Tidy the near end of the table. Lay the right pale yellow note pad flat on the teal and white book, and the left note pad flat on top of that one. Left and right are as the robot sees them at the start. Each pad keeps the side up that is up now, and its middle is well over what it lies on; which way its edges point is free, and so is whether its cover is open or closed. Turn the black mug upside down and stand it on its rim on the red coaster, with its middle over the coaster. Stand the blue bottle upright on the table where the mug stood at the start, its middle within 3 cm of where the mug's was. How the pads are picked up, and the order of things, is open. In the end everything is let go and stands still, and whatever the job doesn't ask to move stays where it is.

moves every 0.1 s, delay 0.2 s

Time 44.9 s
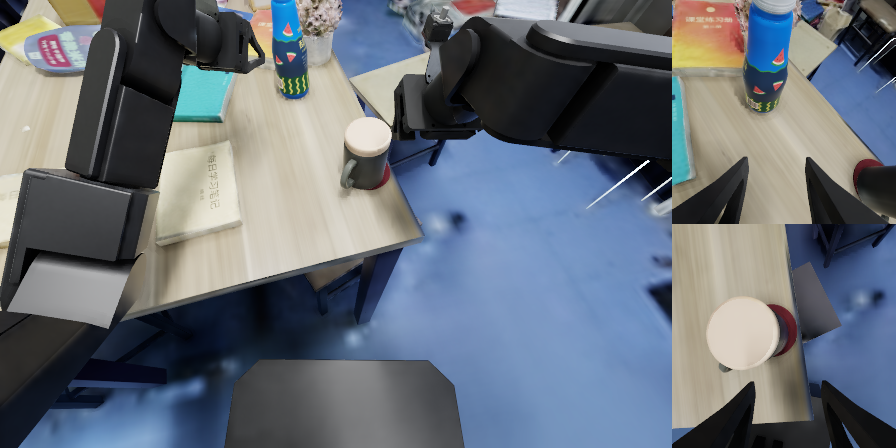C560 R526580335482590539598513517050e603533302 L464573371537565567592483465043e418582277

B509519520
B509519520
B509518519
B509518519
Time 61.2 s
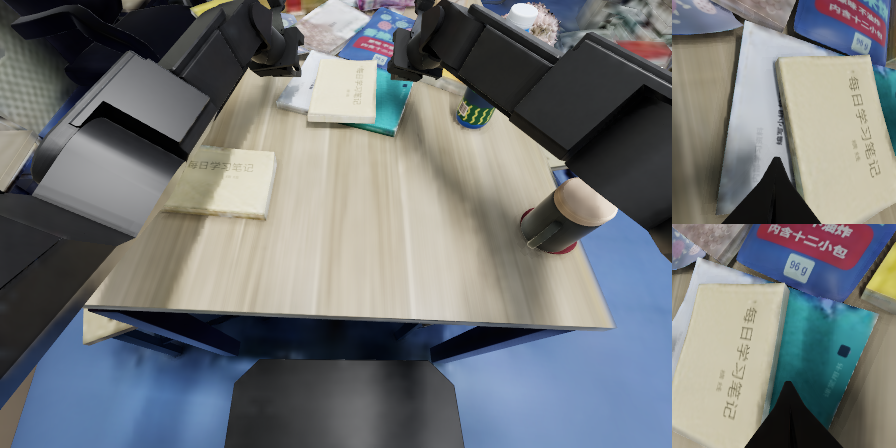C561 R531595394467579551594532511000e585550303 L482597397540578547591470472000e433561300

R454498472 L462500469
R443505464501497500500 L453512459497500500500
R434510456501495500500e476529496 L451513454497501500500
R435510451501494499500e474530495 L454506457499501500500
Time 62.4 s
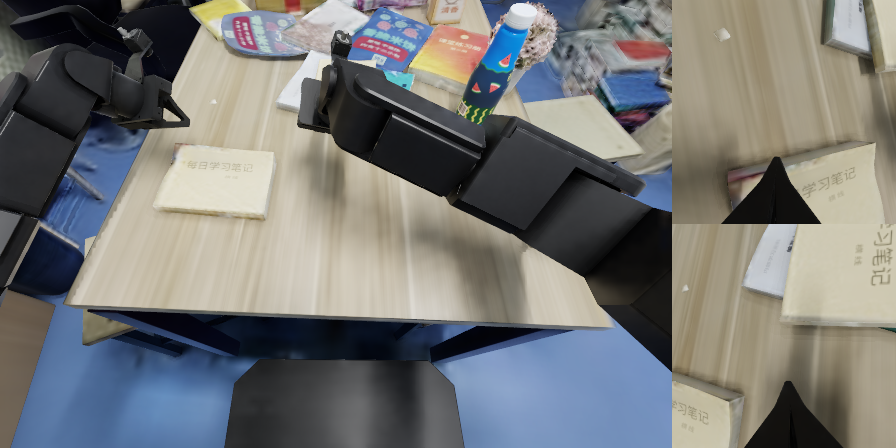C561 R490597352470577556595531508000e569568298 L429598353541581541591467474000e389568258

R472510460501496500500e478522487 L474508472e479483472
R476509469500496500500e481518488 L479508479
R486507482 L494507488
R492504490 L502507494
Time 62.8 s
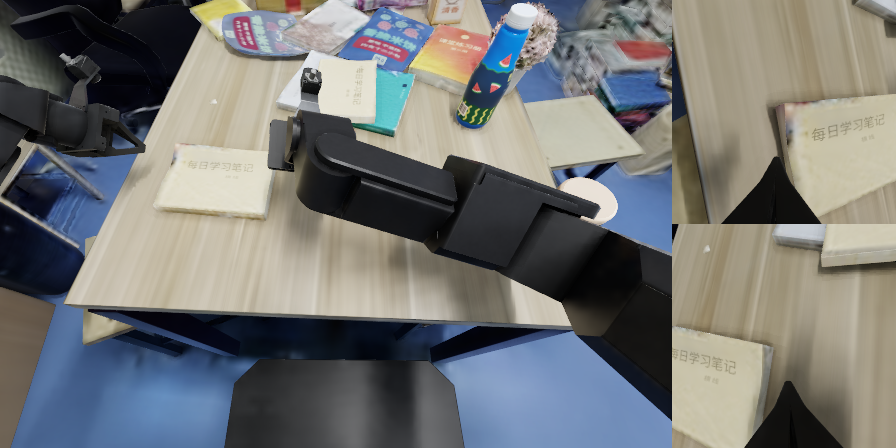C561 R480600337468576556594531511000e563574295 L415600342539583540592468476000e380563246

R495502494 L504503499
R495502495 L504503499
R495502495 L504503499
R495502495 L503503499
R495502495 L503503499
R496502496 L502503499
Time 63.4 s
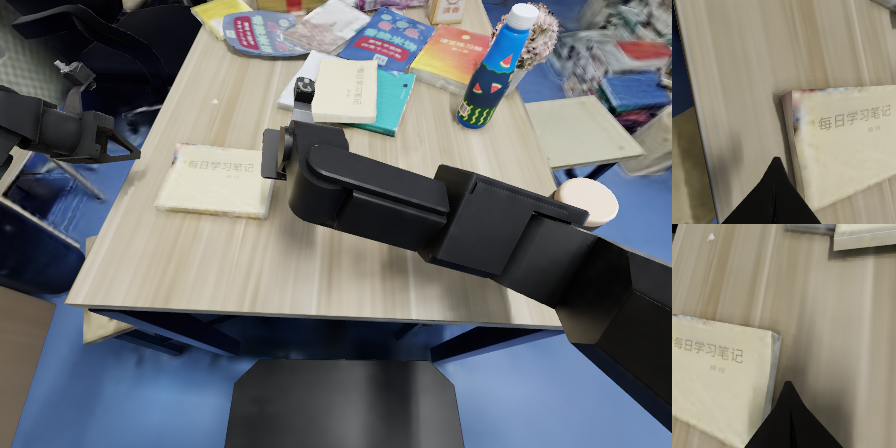C561 R479600336468577556594531512000e561576294 L415601341540583539591468475000e380563245

R498502497 L501503499
L501503499
L501503499
L501502499
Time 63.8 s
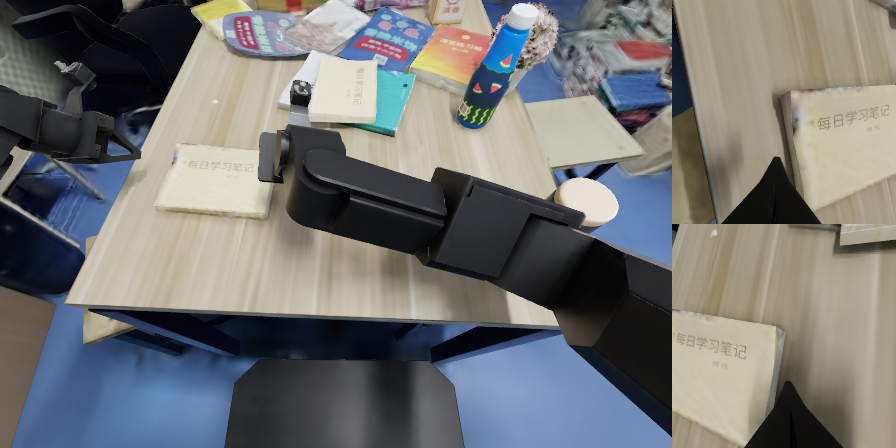C561 R478601335467577555594531513000e561576293 L415601340540583539591467475000e380563245

hold
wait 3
R497508499 L503507500
R494516498501501500500 L506514499
R493525498 L507523498
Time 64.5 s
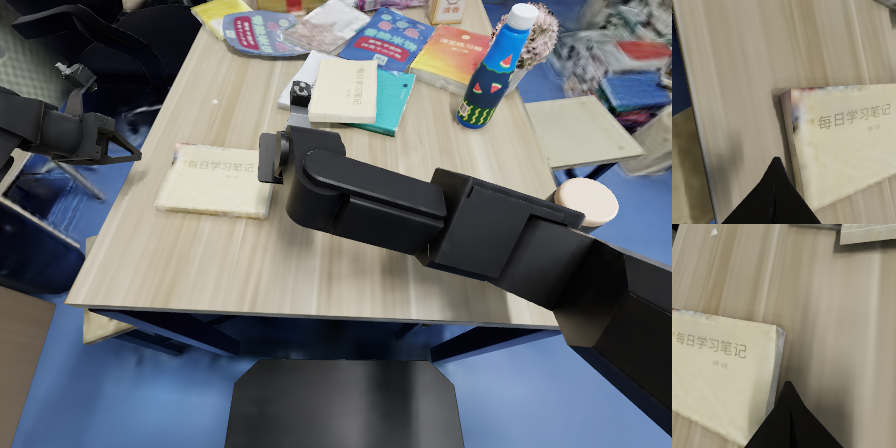C561 R478601335467576556594531513000e560577292 L416601341541582539591467475000e380563244

R496530501 L506528497
R499524505 L504524498
R501517506 L501518498
R500511506 L500514499
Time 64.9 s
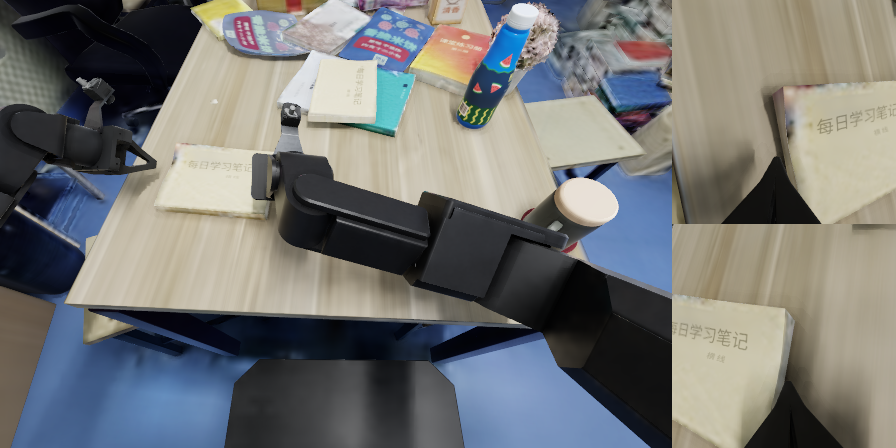C561 R474610332467576556594531514000e558582288 L420609340542582539591466474000e382566244

R500512505 L499514500
R502510504 L498512499
R504506504 L497508499
R504502505 L495505499
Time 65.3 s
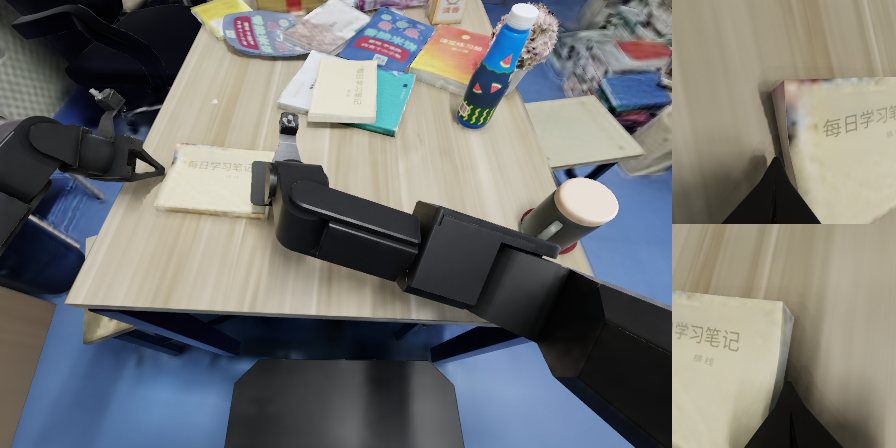C561 R473613333467575557594530514000e556584287 L421612340542582539590466474000e383568245

R503501505 L495505500
R504502505 L495505500
R503502505 L497504499
R503502503 L499501500
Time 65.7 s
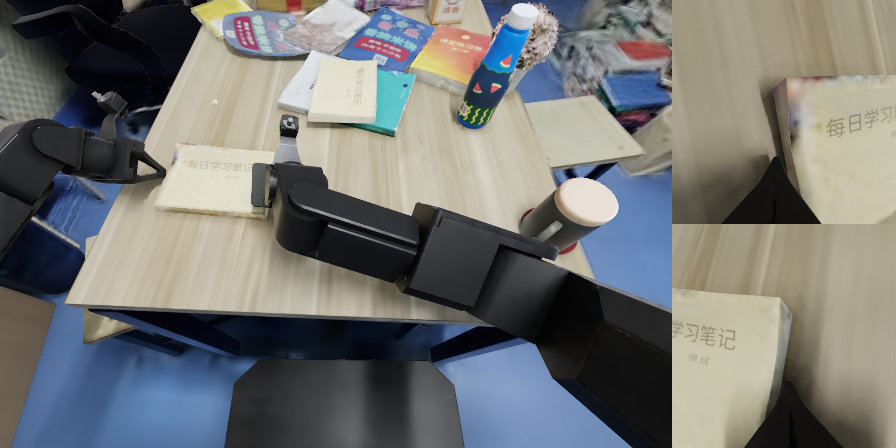C561 R473613333467576557594531513000e556584286 L420613340541582539591467475000e383568245

R502501502
hold
hold
hold
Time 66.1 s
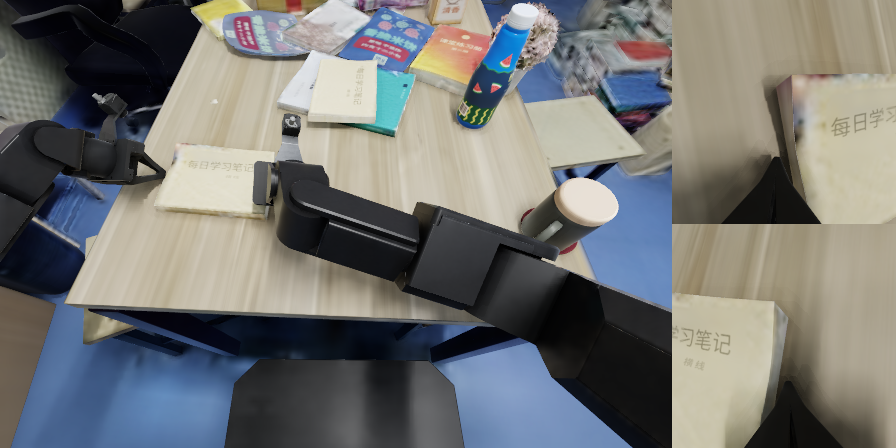C561 R474614334468576556594531512000e556584286 L420613340541583539591467475000e383568244

R497501502504500500500 L503501500502500500500
R493501503508500499500 L506501500504500500500
R491501498506499499500 L510502497502501499500
R488500493503498500500 L514499497502503498500
R487497493502497501500 L519496499502504497500
R486495492502496502500 L520496499502504497500
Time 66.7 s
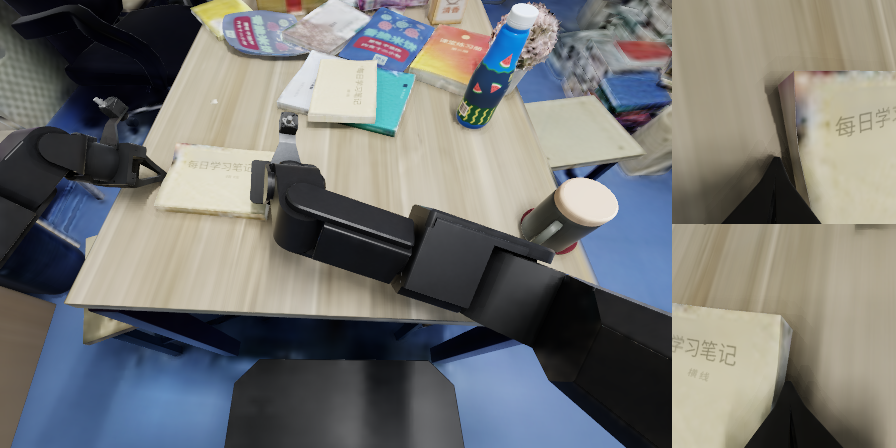C561 R472612336468571562594530514000e555585285 L421614340541582541591468474000e383569244

R485494491502496502500 L521495499502504497500
R481492489501495502500 L525494498502505497500
R481487490501495502500 L526489499502505496500
R481481491502495502500 L526483499503505496500
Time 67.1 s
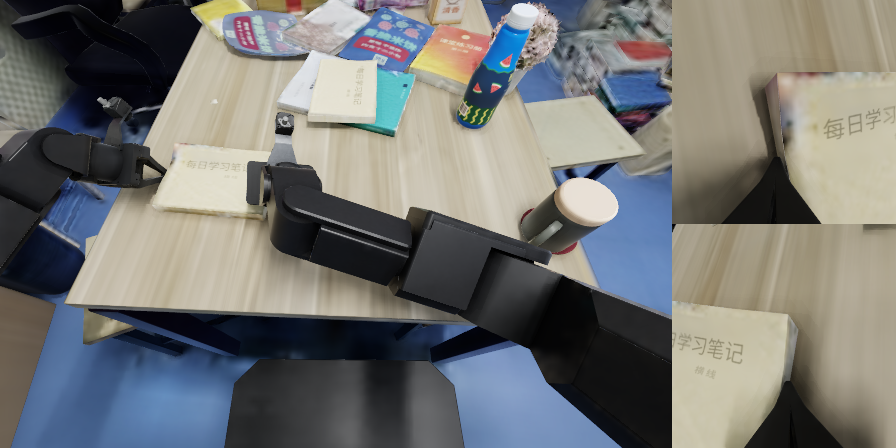C561 R471612336467571563594530515000e554585286 L422614340541581542591468474000e383569244

R482472490502495502500 L525473500504506496500
R481462490503494503500 L523463500504506496500
R479454491505493504500 L520460500504505497500
R480454491505494503500 L521459502505505498500
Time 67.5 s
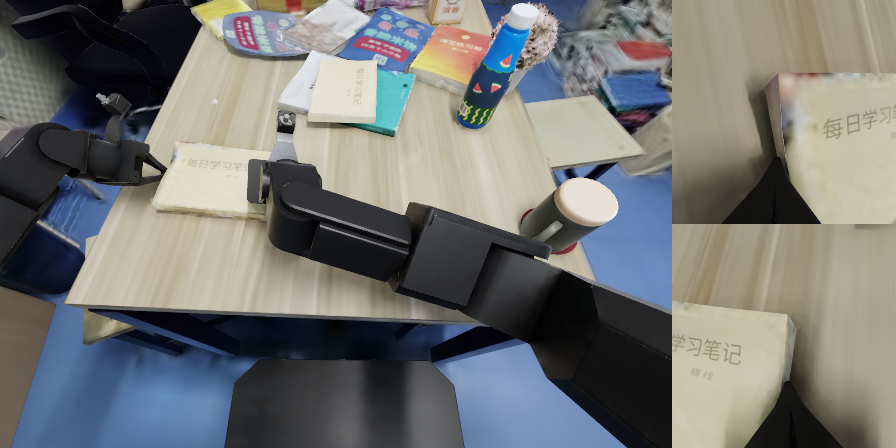C561 R472609335469574560595530513000e554582288 L423610338542582540591466474000e383568244

R481467491505494503500 L522470502505505497500
R480478491505493503500 L520481501504506497500
R481487488503494503500 L521489499503506497500
R482487489503494503500 L522490500503505497500
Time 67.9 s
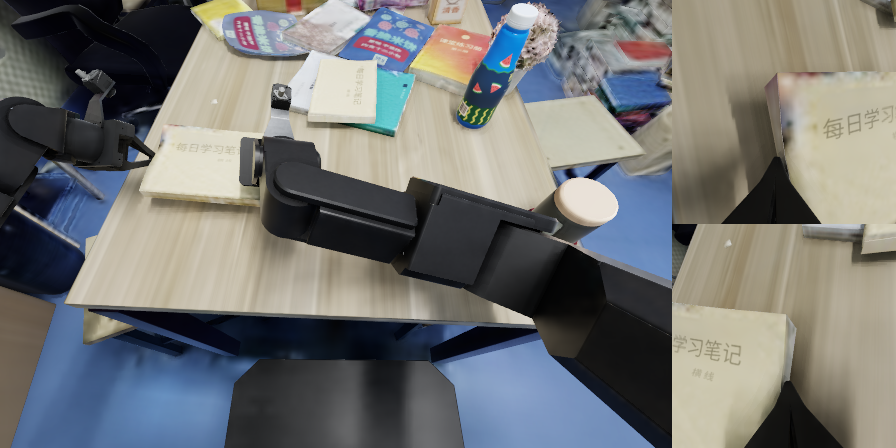C561 R472601336469572562595530514000e554578292 L423602339541581541591467474000e381566243

R481487488503494503500 L522490500503505497500
R481488488503494503500 L522490500503506497500
R482488488503494503500 L522490500503506497500
R482488488502495503500 L522490500503505497500
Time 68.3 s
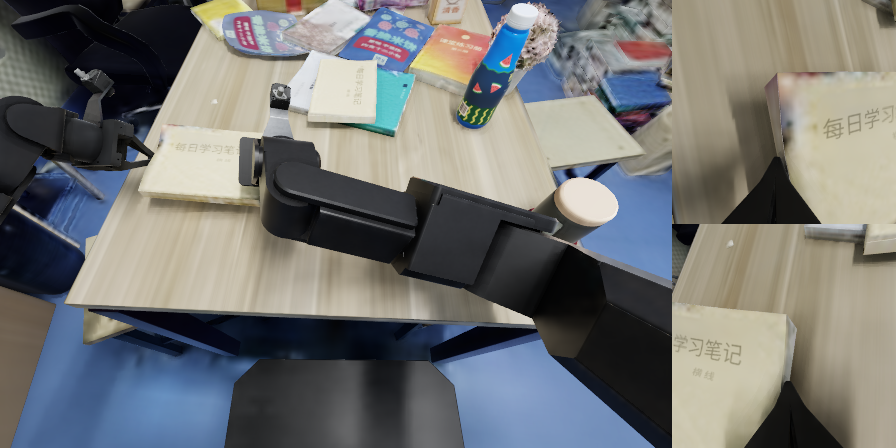C561 R472601336468572562594530514000e554578292 L422602339541581541591468474000e381566243

R482487489502495503500 L522490500503505497500
R482487489503494503500 L522490500503505497500
R484484499503494503500 L525487511503505497500
R487481510502493503500 L529484522503505497500
R496479531502494502500 L540482541503505496500
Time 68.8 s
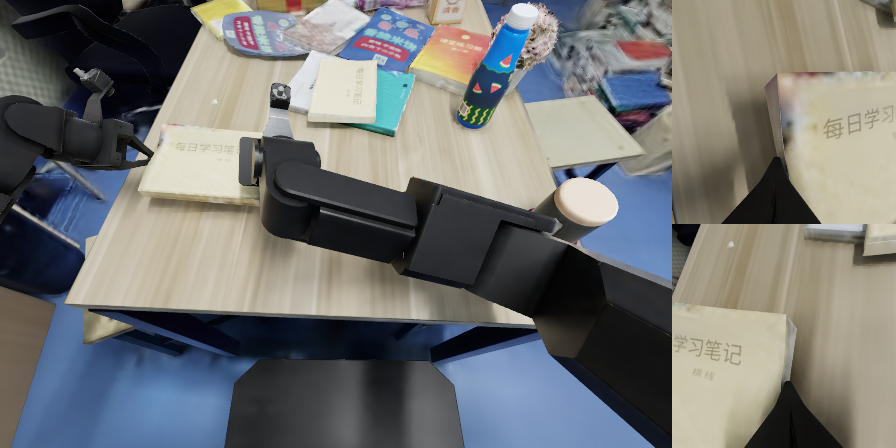C561 R471600336467571562594530516000e555577293 L422602340540582541591468474000e382566247

R505479546503496502500 L550486551503505495500
R511482550503497502500 L559487556503505494500
R511485546501496502500 L562487554502506495500
R512485544501496502500 L566487552502506495500
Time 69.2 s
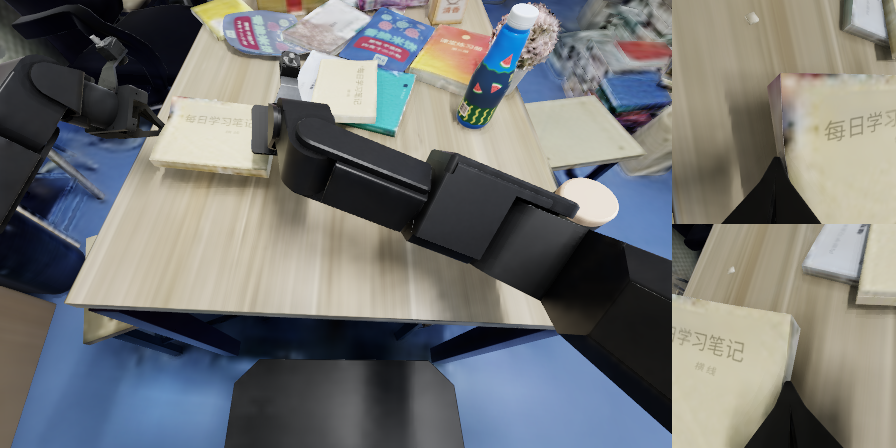C561 R477596353465570562593531519000e560572296 L428597358539581543592469475000e389566261

R514484543502496502500 L569486551502506495500
R516485540502495502500 L575487548502506495500
R518485538502495501500 L579487546502507495500
R520486535502495502500e510488506 L584487541502507495500
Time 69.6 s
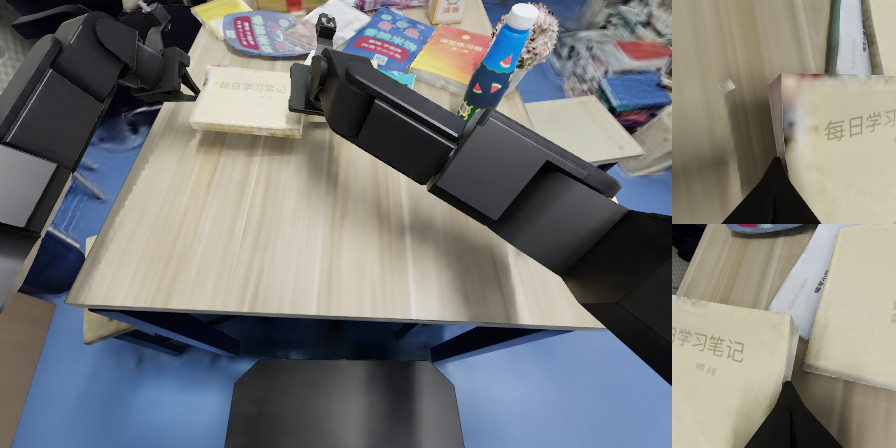C561 R491595373464570561593531520000e568566299 L441596377539582543592469477000e403565280

R520486532502495502500e509489504 L586486539502506496500
R523489528502495502500 L592486533503507496500
R524488526502494502500 L596486529502507496500
R520490518502494502500 L593488520502507496500
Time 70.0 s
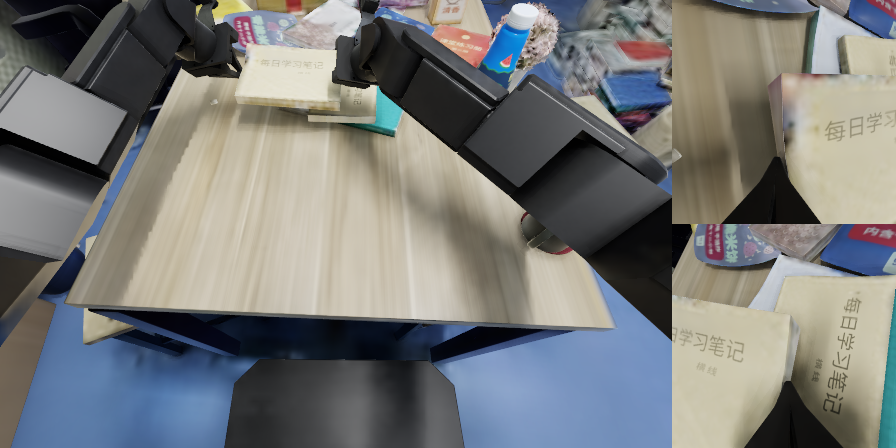C561 R509594389463570561593530521000e577561301 L460595392539581544592468477000e419560295

R515493513502495502500 L589489514502506496500
R497498504502494503500 L572494506502507495500
R482501499502494503500 L559497501503508495500
R469501494502493503500 L546497500503507496500
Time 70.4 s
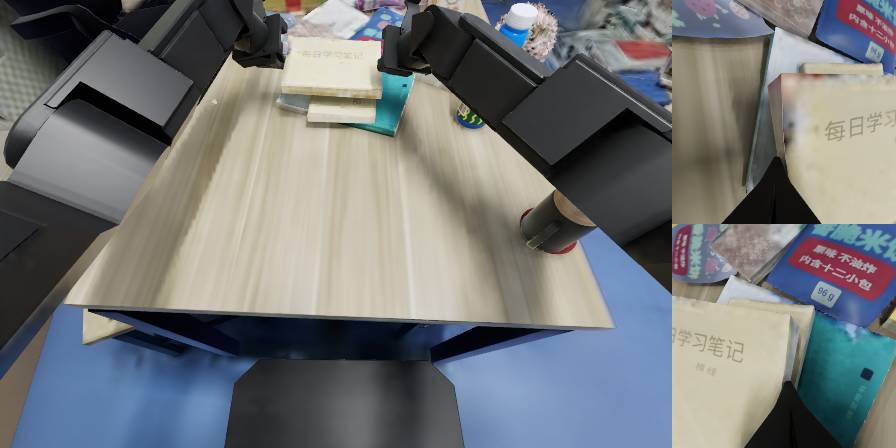C561 R528596397465571561594529520000e584557300 L479598399539581543592468477000e433556303

R464502492502493504500 L541498498502507497500
R462502492502492504500 L541498498502507497500
R461504491501493503500 L540495499503506496500
R469503493500495502500 L533494499502505497500
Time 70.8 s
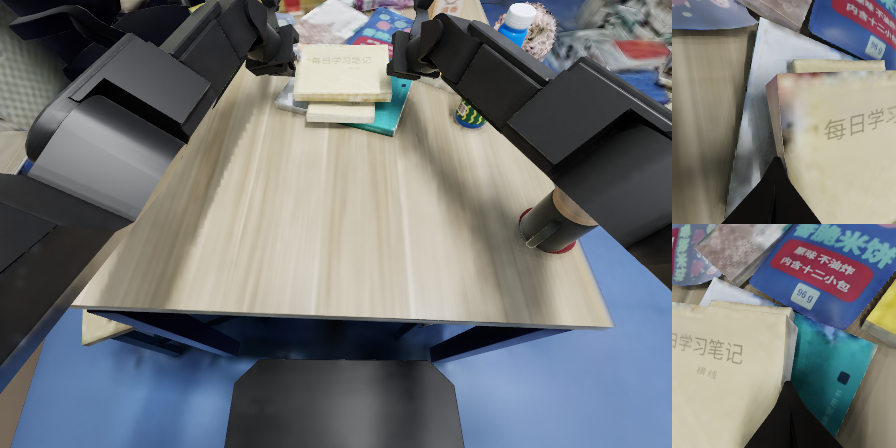C561 R530599398464570562593529521000e584557300 L480602399539581543592468477000e437556304

R476502493500495502500 L525494498501504498500
R488503495500497501500 L516496498501503498500
R500506497499500499500 L506498499500501499500
R507504497e502507496 L500496500
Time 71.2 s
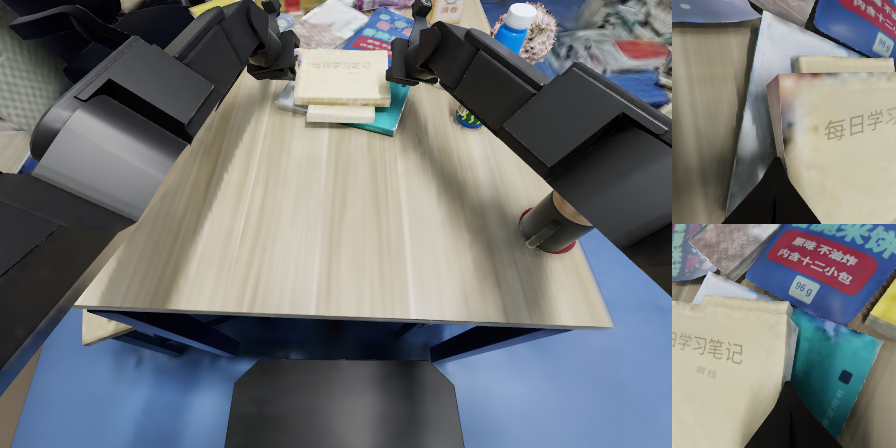C561 R529601398464570562593530520000e584558300 L480604399539581543592468478000e437556304

R513502498499501499500e506506495 L493495501500500500500
R516498499 L488491502
R515492499 L484486503
R512492500 L486487503
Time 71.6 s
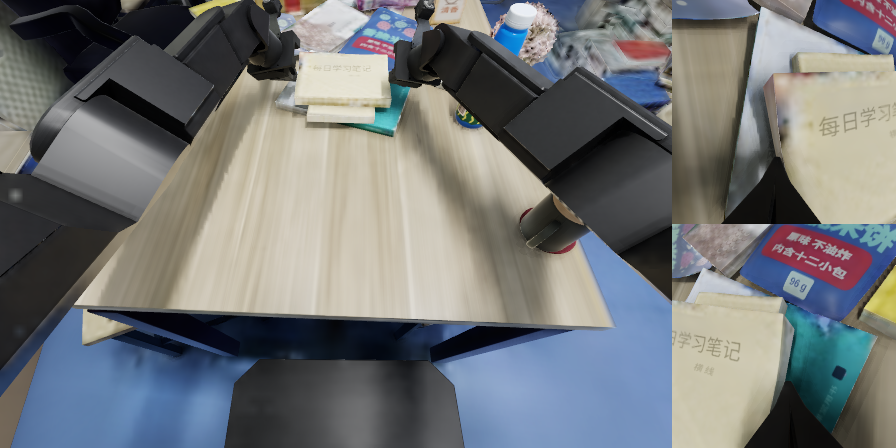C561 R532602397465571561594529520000e585559299 L480604399539582542592468477000e437556304

R506494500 L493489504
R499496499 L501490503
R499496499 L503491503
R500497500 L503491503
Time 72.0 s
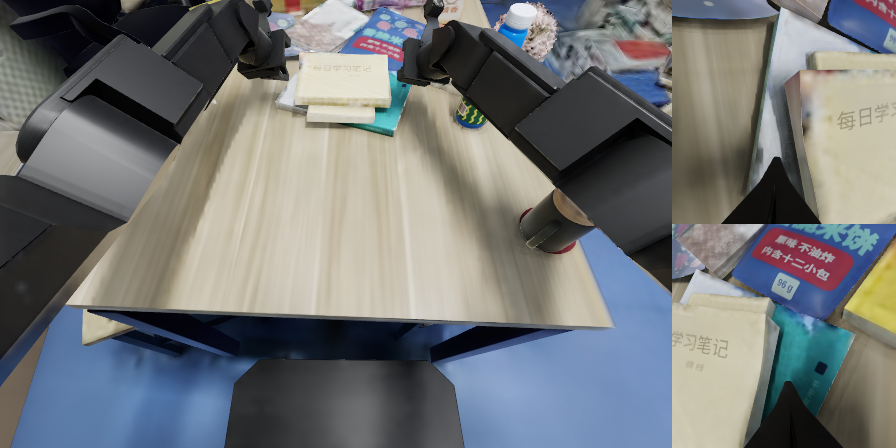C561 R535601397465571561594529519000e587559298 L475603399538583542592469478000e435555304

R501498500 L503491503
L502492503
L501493502
L500495502
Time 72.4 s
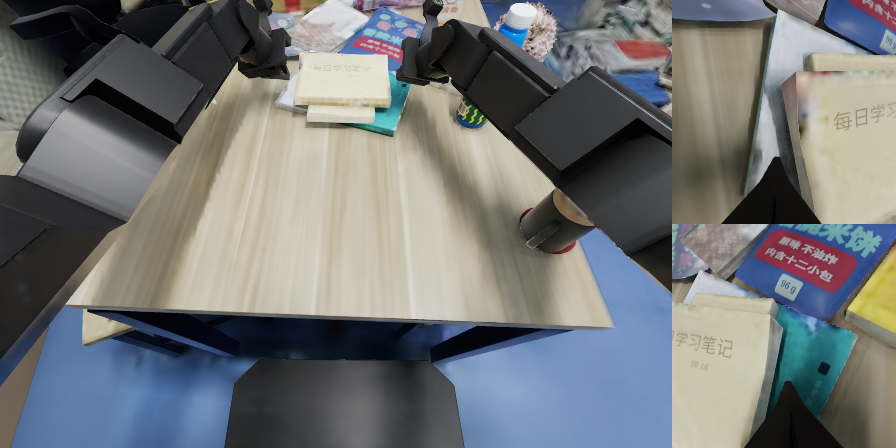C561 R535600397465571561594529520000e587559298 L476602399539582542592468478000e435555304

L499498501
hold
L498501500
L498502500
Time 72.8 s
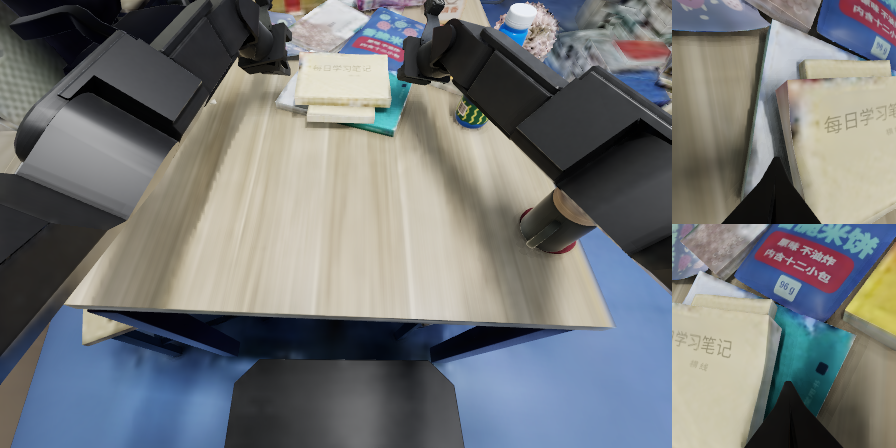C561 R535600397465571561594529520000e588559298 L477601399539581543592468477000e434555304

L498502500
L499502500
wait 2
R502486500 L497487500
R505472500 L494473500
R505465500502500500514 L493463502503500500514
R504462501503500500508 L496463501504500499508
R499473496502499501526 L502475495502501499527
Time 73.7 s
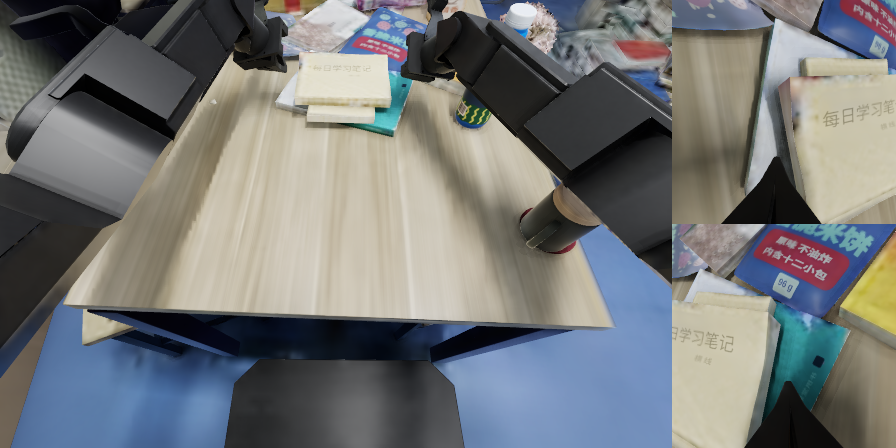C561 R537594396466572560594529518002e590558298 L474594399539582542592468479002e432554303

R498483492502499501519 L504485491501502500520
R498488489501499500535 L504489488501501500535
R498488488501499500524 L503493486501501500524
R498491488500499500535 L503496485501501500536
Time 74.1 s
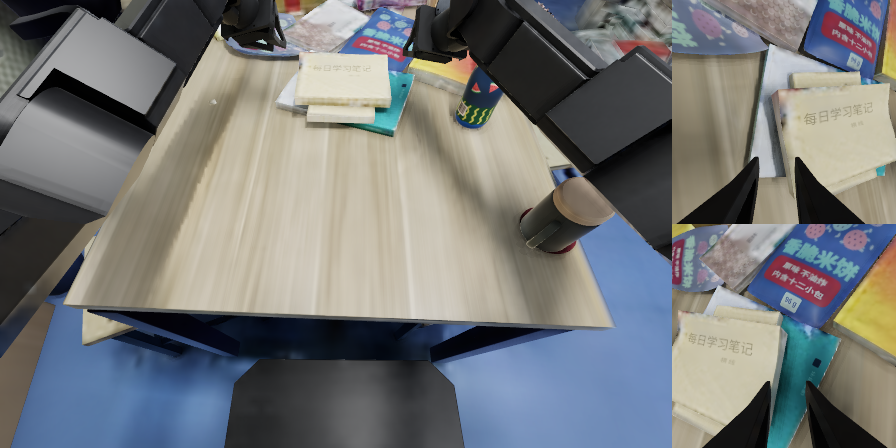C561 R537585393466571561594529519037e593556297 L473584397539581544592467478038e428554302

R498492487500500500524 L503496485500501500525
R499492488501500500532 L503494486500502500532
R499492489501499500521 L503494488501501500521
R500495492500500500519 L502497490501500500519
